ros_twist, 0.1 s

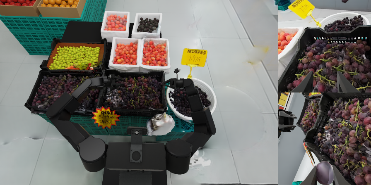R 502 -188 282, 20 90 -39, 40 -44 -80, 19. L 507 114 279, 28 -91 -30, -95 -23 -20, 31. Camera -103 1 1181, 51 -1 -86, 2 -100 2

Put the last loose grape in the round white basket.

right_twist: {linear: {x: 0.012, y: -0.083, z: -0.034}, angular: {x: -0.27, y: -0.06, z: -0.12}}
right_gripper: {position: 0.016}
left_twist: {linear: {x: 0.009, y: 0.040, z: -0.043}, angular: {x: 0.22, y: 0.18, z: 0.22}}
left_gripper: {position: 0.032}
